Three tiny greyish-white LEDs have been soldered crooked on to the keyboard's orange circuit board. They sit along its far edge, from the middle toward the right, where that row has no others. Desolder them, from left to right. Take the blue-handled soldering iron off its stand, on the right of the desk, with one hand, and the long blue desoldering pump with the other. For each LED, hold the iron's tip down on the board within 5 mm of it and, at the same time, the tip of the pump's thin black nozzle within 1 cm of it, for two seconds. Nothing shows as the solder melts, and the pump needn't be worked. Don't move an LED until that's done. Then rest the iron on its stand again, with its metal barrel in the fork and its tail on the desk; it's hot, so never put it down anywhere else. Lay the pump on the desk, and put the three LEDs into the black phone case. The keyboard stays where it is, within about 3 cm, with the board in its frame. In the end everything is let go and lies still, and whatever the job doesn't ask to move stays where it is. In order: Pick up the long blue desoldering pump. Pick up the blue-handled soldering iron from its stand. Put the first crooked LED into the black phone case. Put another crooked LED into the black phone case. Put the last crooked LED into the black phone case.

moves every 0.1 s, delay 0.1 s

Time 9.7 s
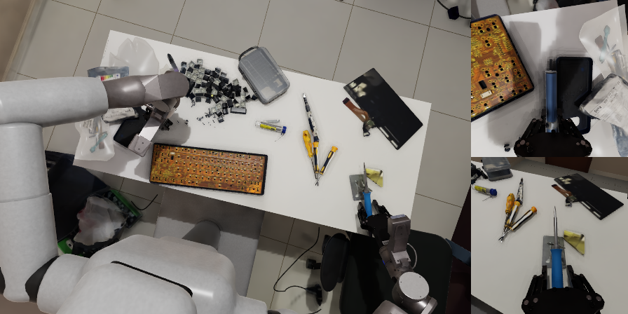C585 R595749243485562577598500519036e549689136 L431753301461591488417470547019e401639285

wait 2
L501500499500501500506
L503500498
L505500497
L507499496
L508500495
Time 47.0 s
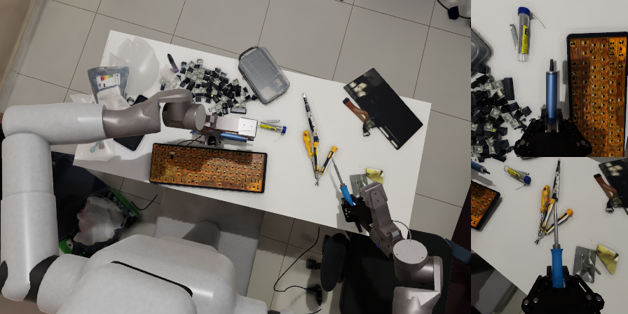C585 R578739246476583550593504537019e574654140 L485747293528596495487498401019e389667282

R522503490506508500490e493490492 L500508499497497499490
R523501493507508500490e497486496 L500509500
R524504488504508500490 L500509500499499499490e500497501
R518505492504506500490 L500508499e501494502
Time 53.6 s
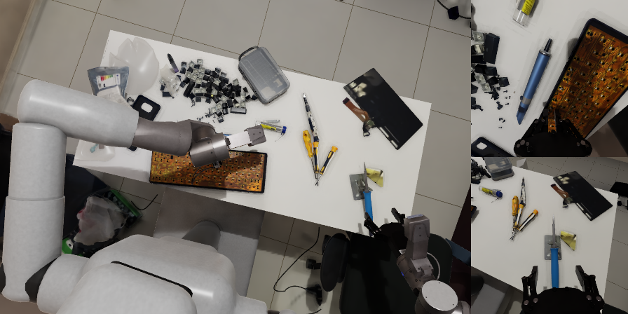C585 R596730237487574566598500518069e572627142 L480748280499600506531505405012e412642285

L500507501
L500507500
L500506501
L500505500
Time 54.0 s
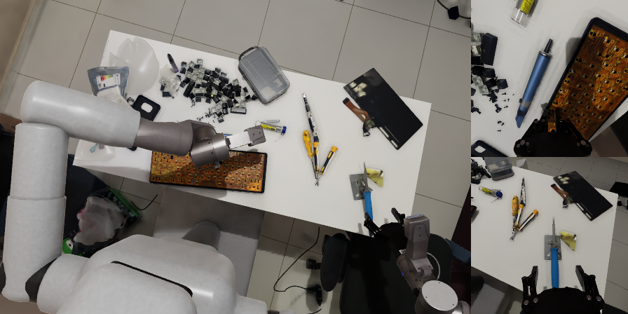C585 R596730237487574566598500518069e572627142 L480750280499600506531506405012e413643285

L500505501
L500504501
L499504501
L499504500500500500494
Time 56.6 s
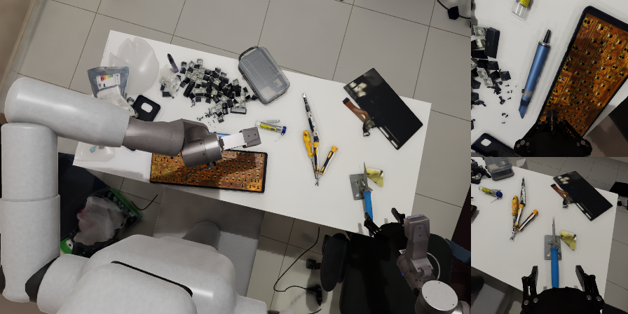C585 R596730237487574566598500518069e572627142 L475746280500600505526505404002e408639285

L464500499499510500500e467491497
L473500500499506501500
L473500502499508501500
L469500506500513500500
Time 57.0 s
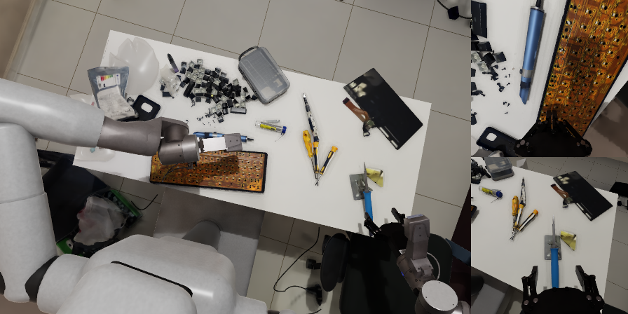C585 R596730237487574566598500518069e572627142 L463746280500600504513504401002e397636284

L474501503499508500500e482485494
L474502502498509501500e487479493
L467500511500514501500
L473501506499509501500
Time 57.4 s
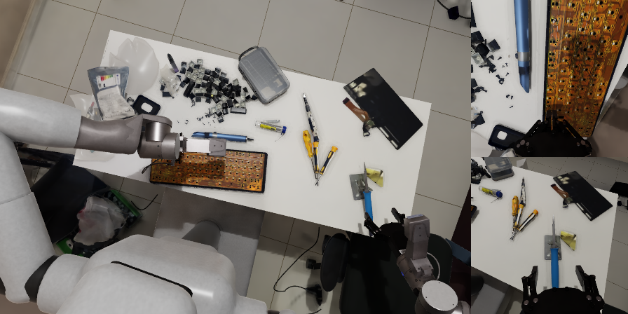C585 R596730237487574566598500518069e572627142 L454746281501600504498504400002e389633282

L473500506499509501500
L469500508499514500500
L472500507500509501500
L472500507500509501500e475500489
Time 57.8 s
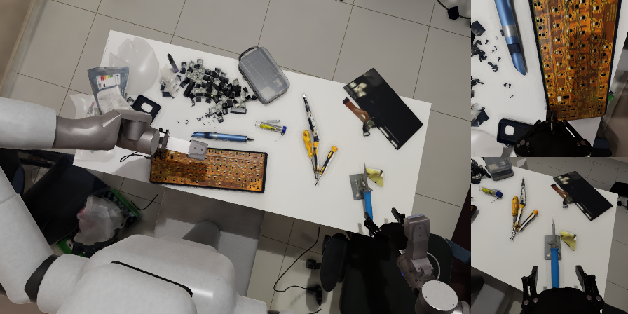C585 R596730237487574566598500518069e572627142 L441747284501600502479502402002e380627277

L469501508499514500500e469502486
L475502504498508500500
L474501506499509501500
L471501508500513500500e471505484
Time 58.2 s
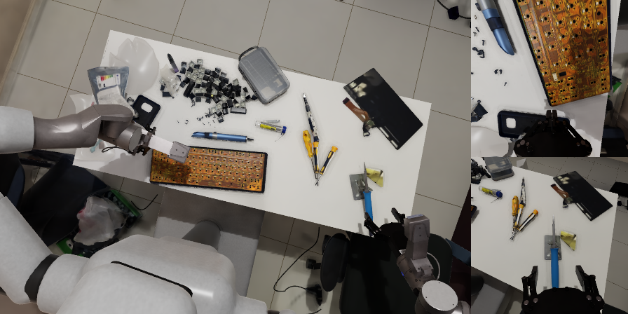C585 R596730237487574566598500518069e572627142 L430747287500600501463501407002e371626273

L474501507499508500500e470512484
L481504503498505500500
L483505505500506500500
L483505503500505500500e481513489
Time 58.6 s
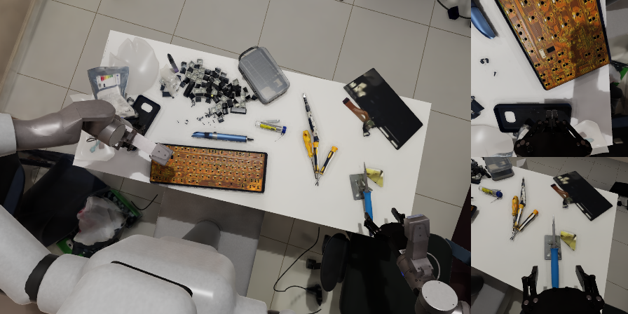C585 R596730237487574566598500518069e572627142 L421748290500600500450500414002e362629268

L488504501
L493505501499501499500
L493506502e489514494
L492507500500501501500e487518493
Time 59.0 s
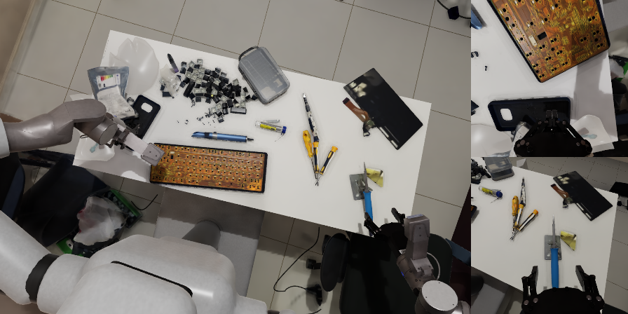C585 R596730237487574566598500518069e572627142 L416750291500600500446500416002e357632265

L495506499
L496504500
L496504501
L495506500e490516493
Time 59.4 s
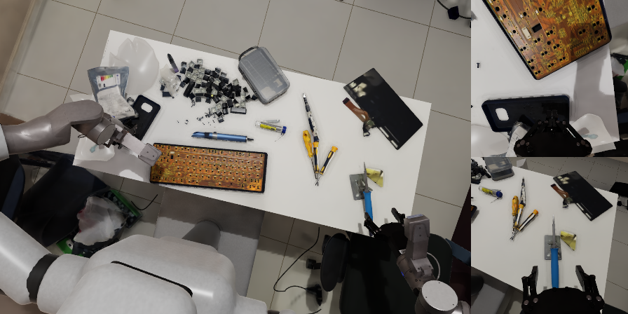C585 R596730237487574566598500518069e572627142 L414752291500600500445500416002e354636263

L497505500e491516494
L500503499
hold
hold
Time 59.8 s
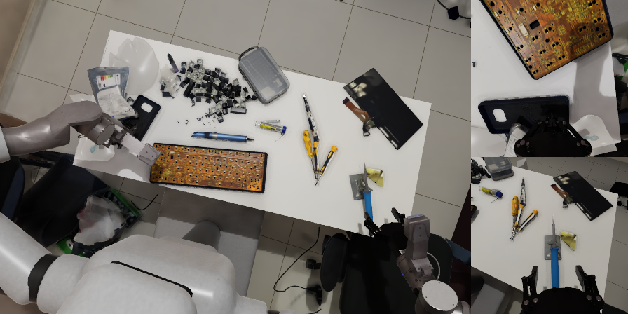C585 R596730237487574566598500518069e572627142 L413753291500600500445500416002e352640261

hold
L499501500
L499502500
L500504500
L500505500e495515496
L500504500e493517495
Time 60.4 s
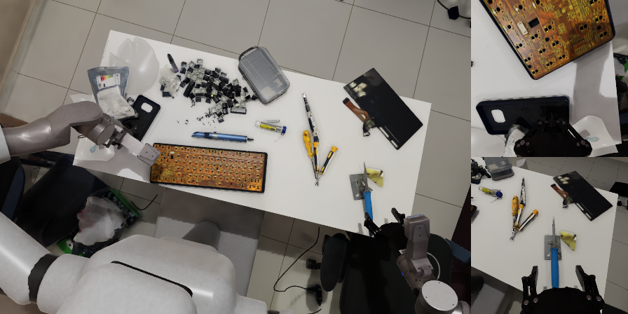C585 R596730237487574566598500518069e572627142 L413754291499600500445500416002e352641261

L501504498
L501502499499500499509
L500501500500501500509
L500500500500500500506
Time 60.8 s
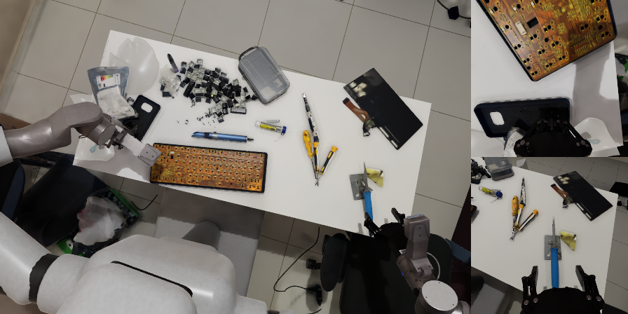C585 R596730237487574566598500518069e572627142 L413755291500600500445500416007e350645260

hold
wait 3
L501497499
L501493500
L507485501
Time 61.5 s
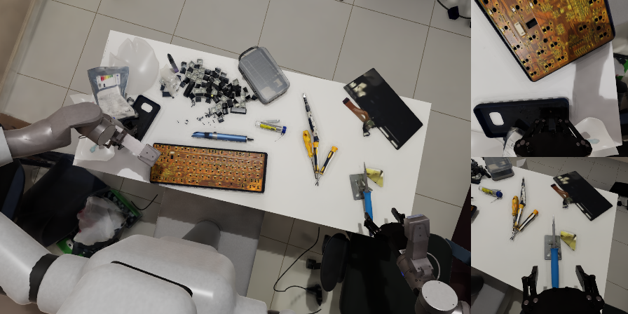C585 R596730237487574566598500518069e572627142 L413754290500600499445499416010e351645260

L513479500e499500498
L524480499e506501507
L532485497502501499500
L525491496
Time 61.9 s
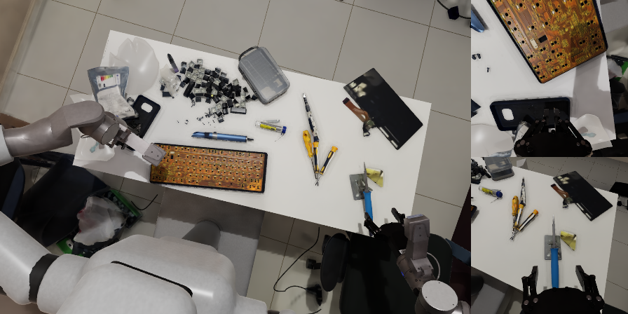C585 R596730237487574566598500518069e572627142 L418748290499600500446499416010e351644261

L526496496
L532499496
L534499496
L534499496
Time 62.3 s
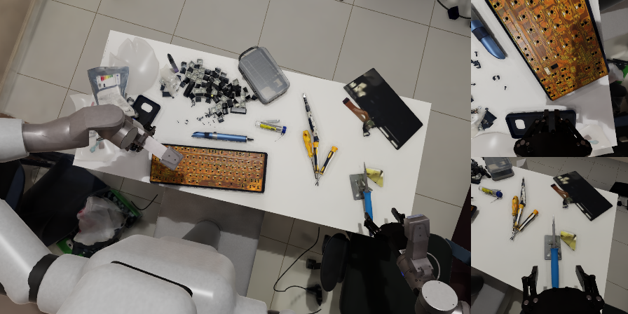C585 R596730237487574566598500518069e572627142 L431746288500600501445500416010e360644269

L535500496501501500500
L535500496
L535500494
L536499495502501500500
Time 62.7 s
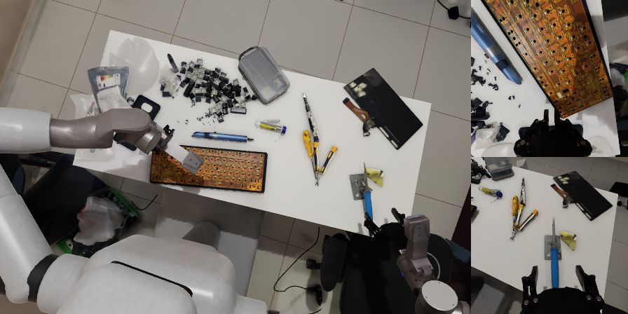C585 R596730237487574566598500518069e572627142 L445746286499600501445501417010e371646277

L535500495
L535500495
L536500495
L535499496
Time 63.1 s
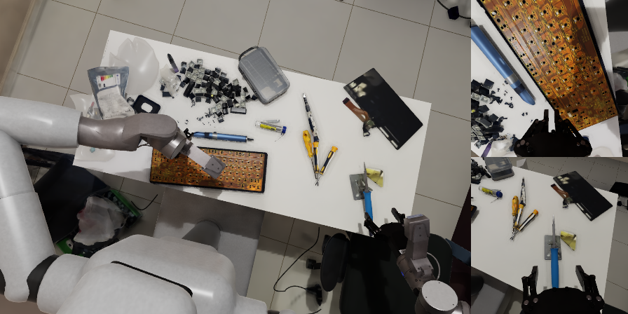C585 R596730237487574566598500518069e572627142 L459745284499600503444502417010e384649282

L536499495
L537500495501500500500
L535500495
L533500495
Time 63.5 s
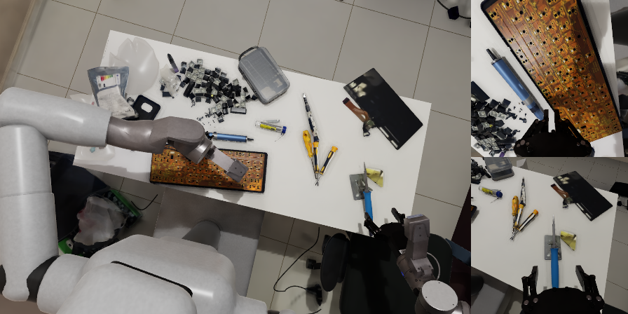C585 R596730237487574566598500518069e572627142 L473745282499600504444503417010e397652285

L530500496501500500500
L525501496
L520501496e522495499
L511500499e513493500
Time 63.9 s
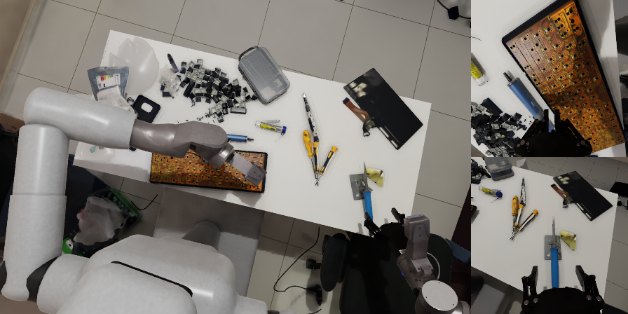C585 R596730237487574566598500518069e572627142 L484746280499600504444503417010e408654286

L508501503
L509503501
L510504499
L508503499
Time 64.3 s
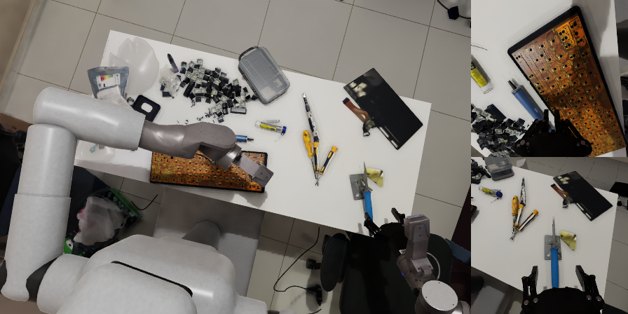C585 R596730237487574566598500518069e572627142 L488746280499600504444503417010e413653285

L508502500
L507502500e509495499
L506503500e508495499
L504504502
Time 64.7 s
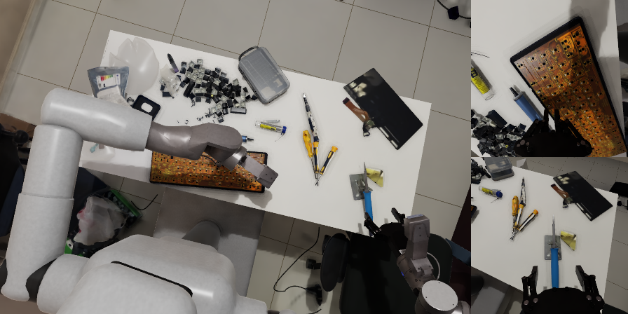C585 R596730237487574566598500518069e572627142 L491747279499600504444503417010e416653285

L502503501
L501502500
hold
hold
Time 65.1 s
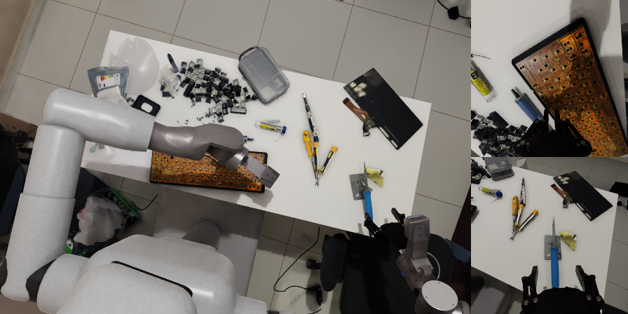C585 R596730237487574566598500518069e572627142 L492748279499600505444503417010e417653285

L500503501
L500504501
L500506501
L500507501
L500506501
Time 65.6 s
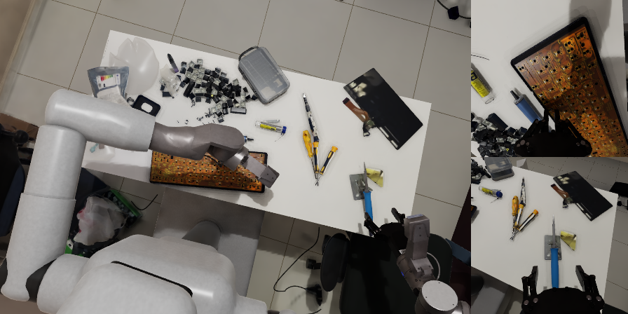C585 R596730237487574566598500518069e572627142 L492749279499600504444503417010e418653285

L500505501
L501504502
L500504501e503496500
L500504501e503494500
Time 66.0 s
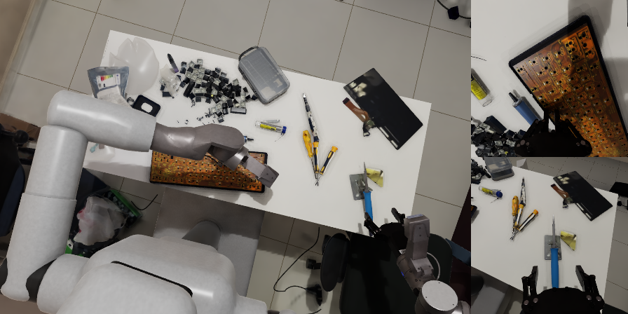C585 R596730237487574566598500518069e572627142 L492751280499600504444503417010e418654285

L499504501
L498503501501501500495
L498503501501501500495
L498503501
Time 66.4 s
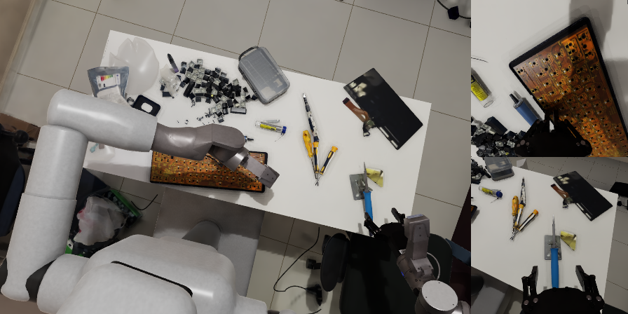C585 R596730237487574566598500518069e572627142 L492752280500600505444504417004e419653285

L499502502
L499502502
L499502502
L499500501
L499499501
L499493501
L499488501
L500485501
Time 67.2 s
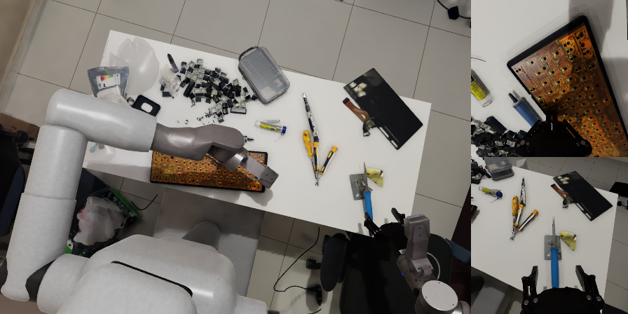C585 R596730237487574566598500518069e572627142 L492751279499600505444504417002e419653285

L501485500
L501490500e502488500
L501495501e502491500
L500498502
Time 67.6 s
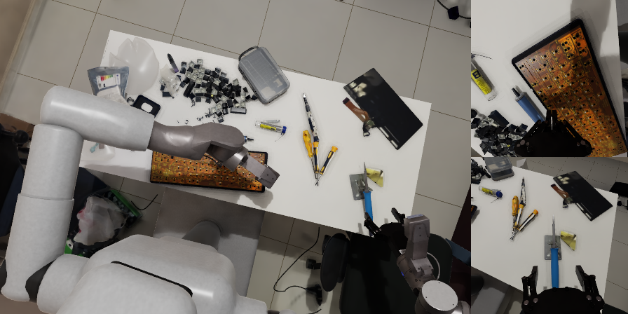C585 R596730237487574566598500518069e572627142 L492747279499600505444504417002e418649285

hold
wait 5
L496500499
L491500499
L479500499
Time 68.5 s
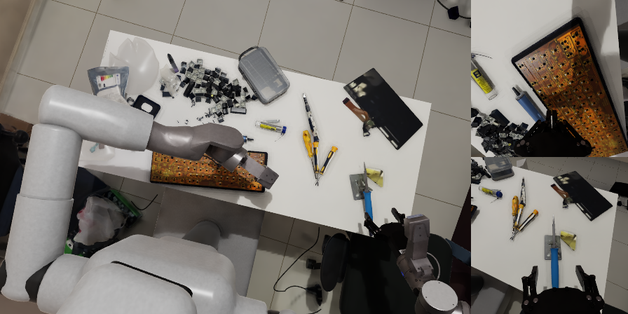C585 R596730237487574566598500518069e572627142 L491746279500600505443504418002e417648285

L471500498
L465500499
L463500502499500500500e470486501
L470500503e477484499
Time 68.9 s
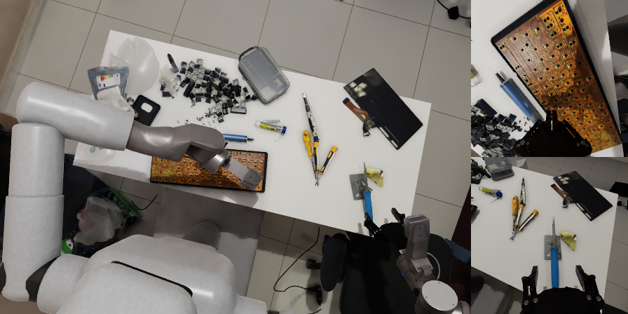C585 R596730237487574566598500518069e572627142 L479746278500600504443504418002e407647286

L470499507
L466500507
L467500508
L468500508499499501500
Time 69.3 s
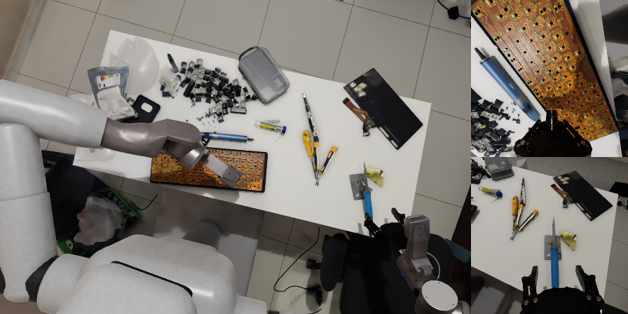C585 R596730237487574566598500518069e572627142 L467746280500600504443503418002e396641285

L466500509
L467501510
L466501509499500500500
L464501509e470489488
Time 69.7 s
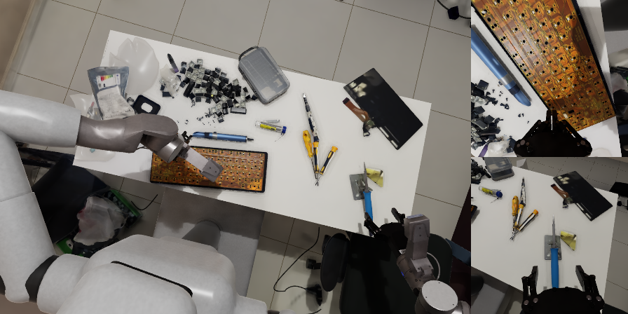C585 R596730237487574566598500518069e572627142 L454747283500600503443502418002e385638282

L466500510
L467500509
L465501510499499500500
L466501509e467505483
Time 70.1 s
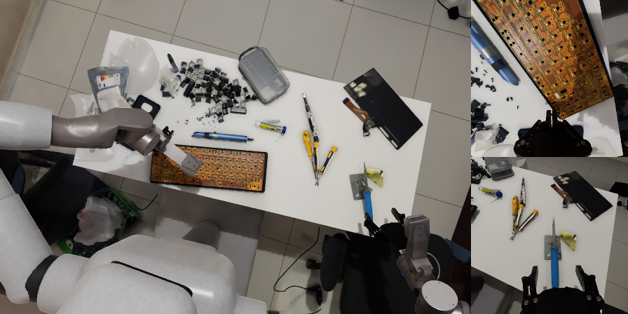C585 R596730237487574566598500518069e572627142 L441747286500600502443501418002e374635277

L466500510e465509481
L467501507
L469502507
L472503507499499500500
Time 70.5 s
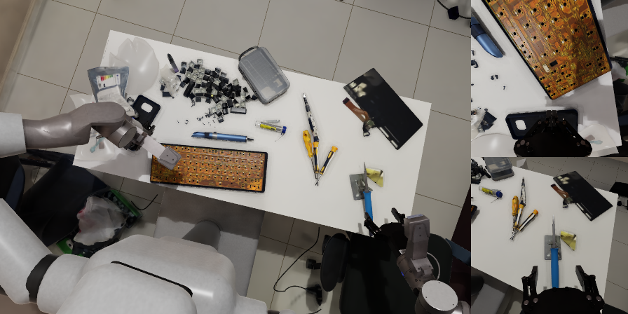C585 R596730237487574566598500518069e572627142 L427747290500600501443501418002e361636269

L475505506e476517482
L478505506e478521483
L486505502
L489505503
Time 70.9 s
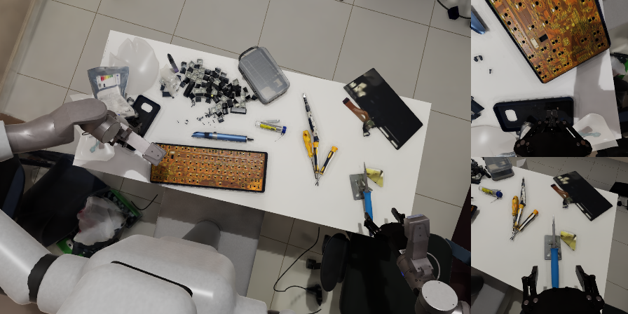C585 R596730237487574566598500518069e572627142 L418749292500600500443500418002e353640263

L490506503
L491506501e493512493
L492506501e493513493
L494505501
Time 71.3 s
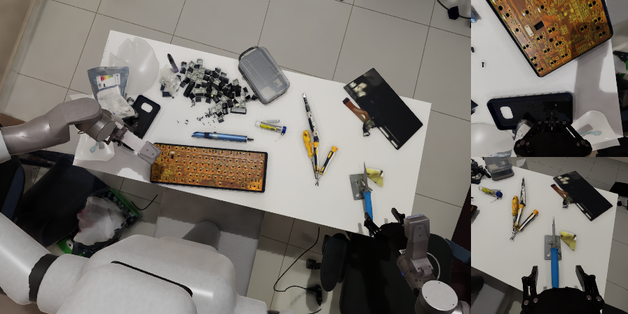C585 R596730237487574566598500518069e572627142 L415750293500600501443500418002e351642261

L494506501
L494506501
L496505500
L497502500
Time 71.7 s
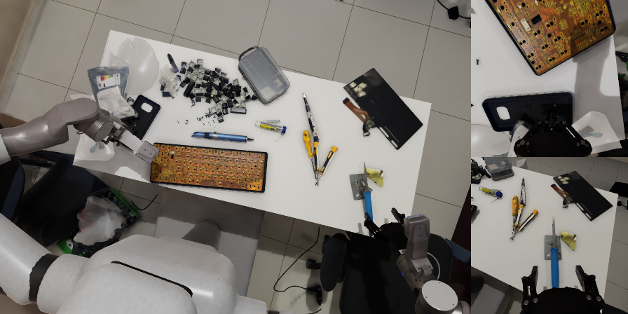C585 R596730237487574566598500518069e572627142 L413752293500600500444500417002e350644259

L498501500
L498501500
L498501500
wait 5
L500501500
L500502500
L500504500
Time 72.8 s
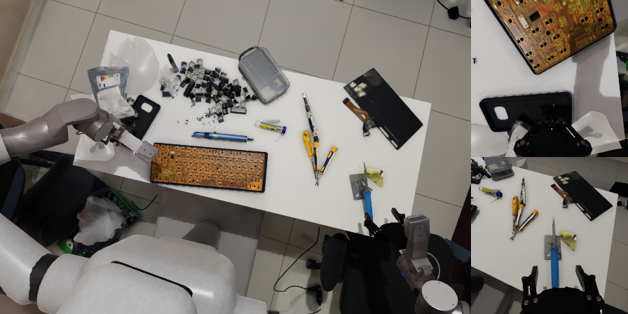C585 R596730237487574566598500518069e572627142 L412753293500600500444500417002e350645259

L501505500
L501504500
L501503500e499507500
L501502500500500500509e499507499
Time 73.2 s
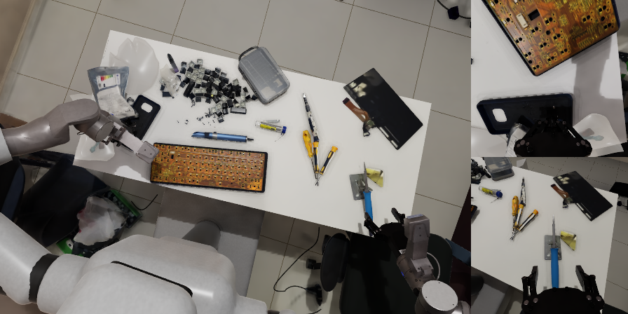C585 R596730237487574566598500518069e572627142 L412755293500600500444500417002e350645260

L501501500499500500509
L500500501500500500506
L501499501
L502499501
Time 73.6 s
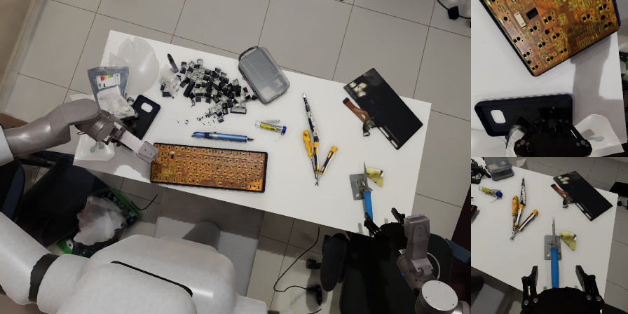C585 R596730237487574566598500518069e572627142 L412755293499600499444499417010e350647259

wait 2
L501496500
L501493500
L506485500500504500500
L511480500500507500500
L523480499501513500500
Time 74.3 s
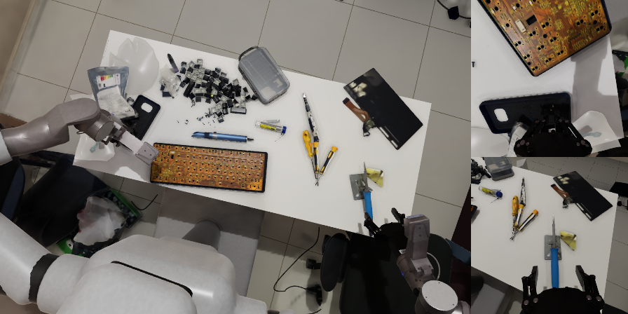C585 R596730237487574566598500518069e572627142 L414751292499600499441499419010e350646260

L530483497501517500500
L535489495501518500500
L536495496501517500500
L526498497501512500500
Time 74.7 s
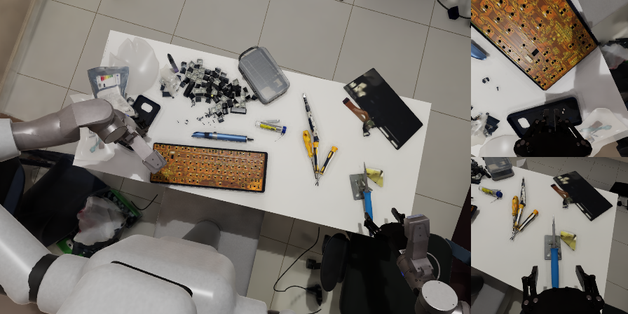C585 R596730237487574566598500518069e572627142 L426746291499600500425499434010e356643266

L525499496501512500500
L531500495500515501500
L526500496500512501500e526492517
L526500497501512500500e527492515
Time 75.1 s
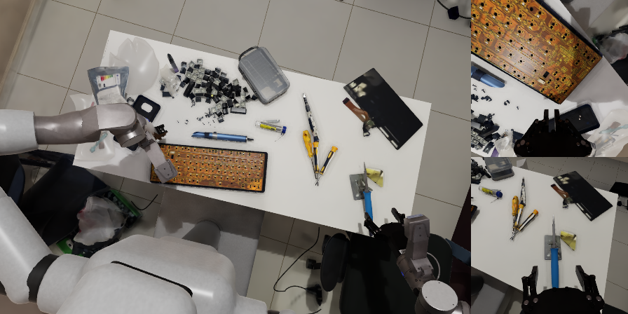C585 R596730237487574566598500518069e572627142 L437746289499600501414499450010e366642273

L530499496501515500500
L525499496500512501500
L526499497501512501500
L532500495501515500500
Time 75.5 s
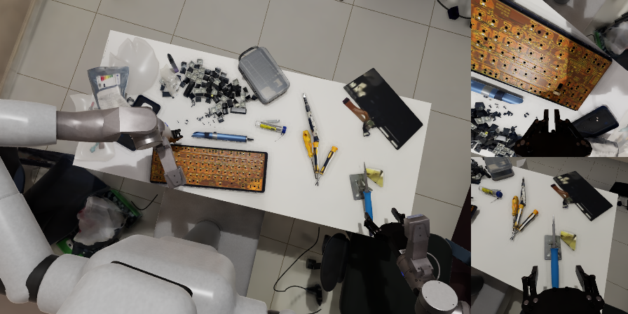C585 R596730237487574566598500518069e572627142 L448745287498600502406499466010e376640279

L526500496500512500500
L525500497500512501500e529493508
L531500496501515501500e536492508
L525499497501512500500
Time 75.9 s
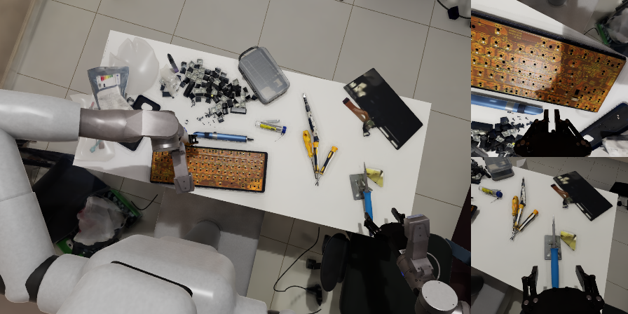C585 R596730237487574566598500518069e572627142 L459746285498600502401499485010e388639283

L525499497501511500500
L532499497501514501500
L527499496500512500500
L526500497500512500500
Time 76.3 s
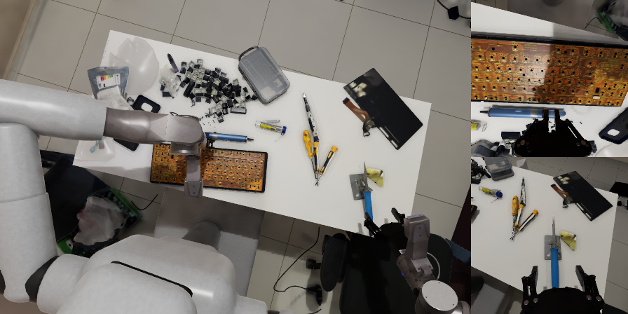C585 R596730237487574566598500518069e572627142 L469745284498600503400498501010e399638285

L531500496501515501500e535494499
L527499496501512500500e531493498
L525499498501511500500
L530500497501514501500
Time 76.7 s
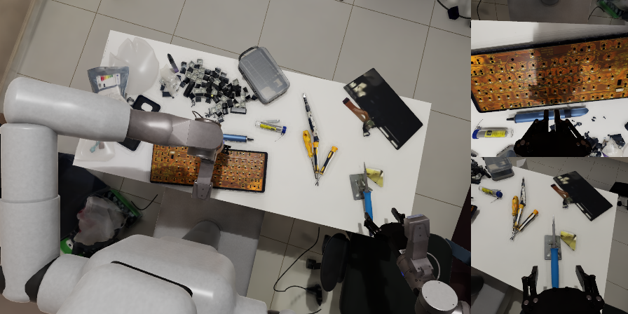C585 R596730237487574566598500518069e572627142 L482745282499600504402498521010e411637285

L526500496501512501500
L522500497500510500500
L521501498500509500500
L521501497501508500500
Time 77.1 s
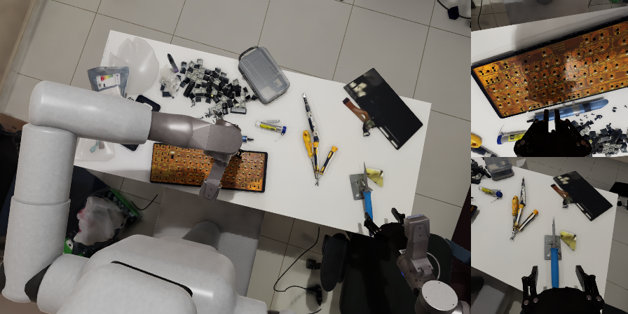C585 R596730237487574566598500518069e572627142 L492745281499600504407497537010e421638284

L517501497501507500500
L513502498500505500500e508511499
L510503499500503500500e505513500
L508504497
